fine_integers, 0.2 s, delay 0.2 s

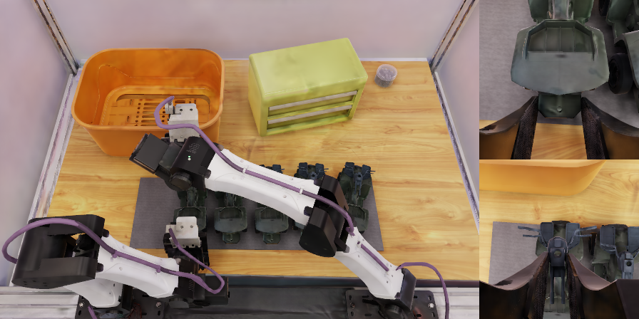R 286 156 176, 76 8 -65, 6 -100 -5, 16. L 150 155 41, 94 4 -35, 4 -100 0, 42. Camera -183 21 969, 51 2 -86, 1 -100 -1
28608,15609,17623,-27845,-567,-12843,1639,14983,15475,4079,-25572,-570,-17804,4210

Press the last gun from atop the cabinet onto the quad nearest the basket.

27931,16008,14022,-28591,-790,-13036,0,14979,15481,4075,-25573,-570,-17803,2934
